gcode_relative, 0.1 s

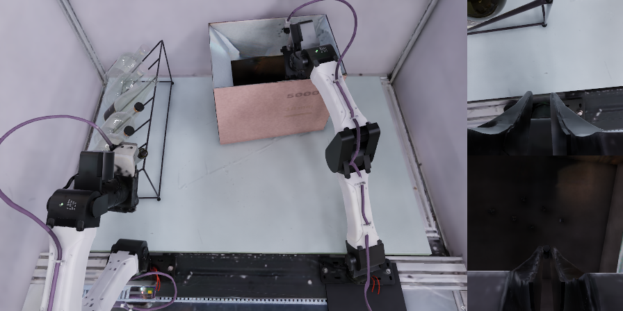R 575 -138 192, 69 15 -71, 20 -98 -1, 8. L 131 295 206, 56 -6 -83, -12 -99 0, 19. Camera -183 9 954, 51 3 -86, 2 -100 -3

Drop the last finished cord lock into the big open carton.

T1 G91 G1 X-0.3 Y0.1 Z0.5 A0.0 B0.0 C0.0 S3.0
T2 G91 G1 X0.0 Y0.0 Z0.0 A0.0 B0.0 C0.0 S20.1
